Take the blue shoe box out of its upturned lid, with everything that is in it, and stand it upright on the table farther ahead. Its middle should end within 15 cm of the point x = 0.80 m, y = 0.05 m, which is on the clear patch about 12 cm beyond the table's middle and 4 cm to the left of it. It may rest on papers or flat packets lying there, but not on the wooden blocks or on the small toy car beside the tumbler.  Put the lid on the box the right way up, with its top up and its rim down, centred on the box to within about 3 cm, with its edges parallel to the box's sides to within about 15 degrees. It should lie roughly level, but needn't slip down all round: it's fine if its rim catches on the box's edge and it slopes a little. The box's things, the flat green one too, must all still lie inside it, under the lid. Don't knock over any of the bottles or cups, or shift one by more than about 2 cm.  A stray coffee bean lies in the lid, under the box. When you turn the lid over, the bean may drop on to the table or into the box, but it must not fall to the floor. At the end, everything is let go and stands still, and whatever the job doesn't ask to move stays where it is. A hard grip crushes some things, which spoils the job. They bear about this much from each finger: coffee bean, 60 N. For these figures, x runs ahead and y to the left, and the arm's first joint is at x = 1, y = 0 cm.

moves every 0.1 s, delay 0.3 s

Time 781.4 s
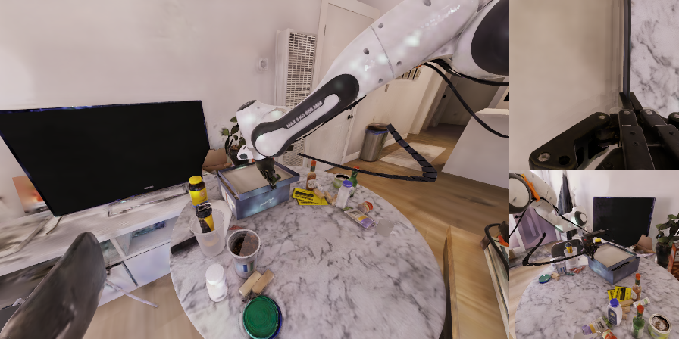C527 R517596393527595517549502413003e592486321

R497521504
R497521504
R498520503
R499517503
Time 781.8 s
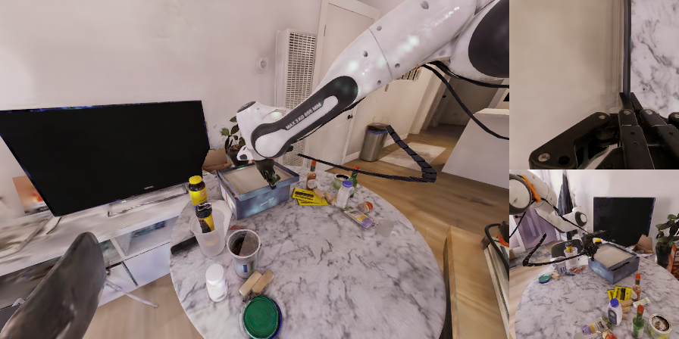C527 R517596393527595517549502413003e592487321

R499510502
R499504501
hold
hold
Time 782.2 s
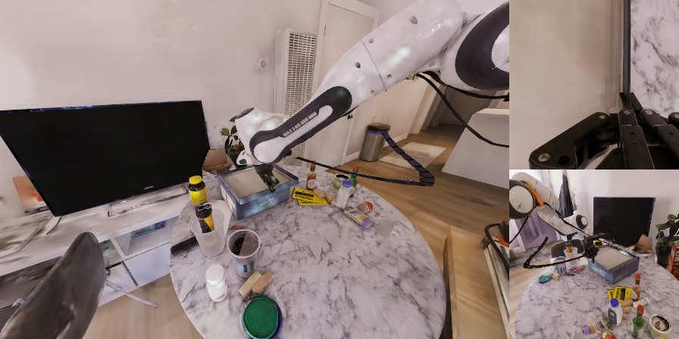C527 R517601394529594517548501412003e590491322

R502500500
R502500500
R502500500
R502500500
R502500500
R502500500
R502500500
R502500500
R502500500
R502500500
R502500499
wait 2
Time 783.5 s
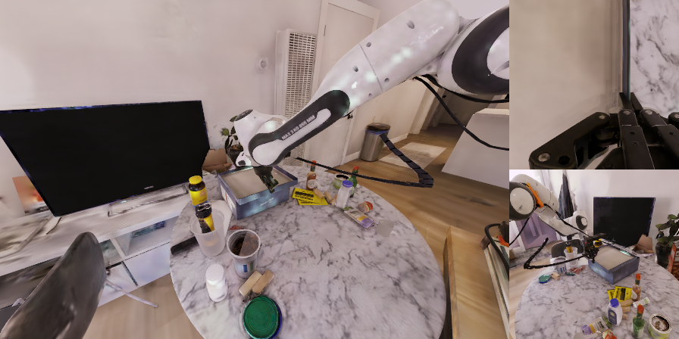C527 R516602394529594518548502412003e589492321

R500499500500500500540
R499499500500500500540
R497491498500500500540
R493482497500500500540
R489470492502489498540
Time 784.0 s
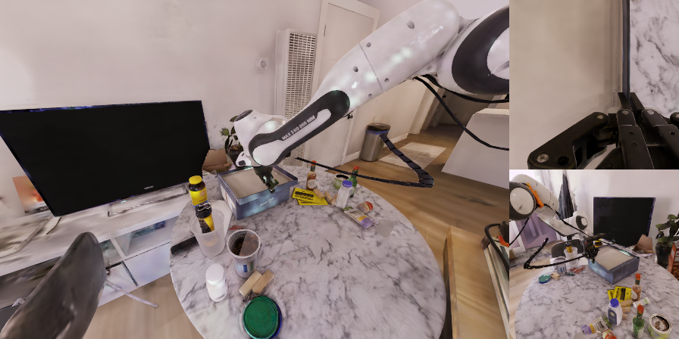C527 R516602394529594518548502412010e589492321

R485458488505477495540
R486458481507463490540
R489463476509453486539
R493471473509448482530
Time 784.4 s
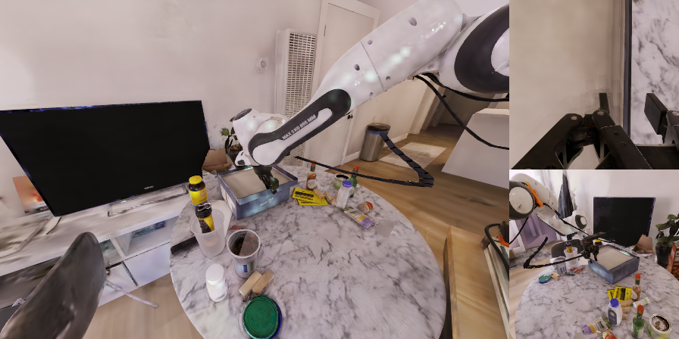C527 R515599395529593522552504415045e589490320

R496476472510446479521
R500479473510447475512
R501479474511448473500
R502481476512449471500
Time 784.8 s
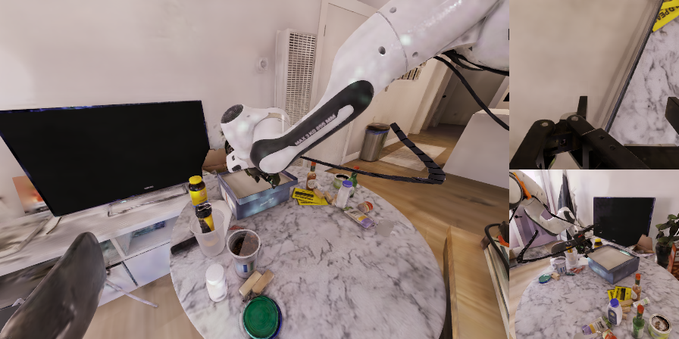C527 R509589390528585546584502446081e589483312

R503483478512450469500
R505486481513451468500
R507489484514453467500
R509494489516454466500
